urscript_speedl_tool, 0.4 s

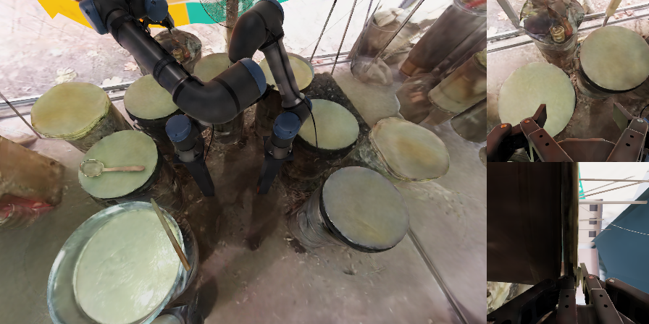R 219 861 993, 78 2 63, 1 -100 2, 10. L -355 469 870, -2 88 47, 100 0 5, 88. Camera 868, 2 90 44, 100 -2 0

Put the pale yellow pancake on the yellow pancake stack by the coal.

speedl(in_tool([0.001, 0.011, 0.000, 0.07, 0.00, -0.03]), a=5) # right
rq_move(254) # right
speedl(in_tool([0.000, 0.000, 0.000, 0.00, 0.00, 0.00]), a=5) # left
rq_move(0) # left
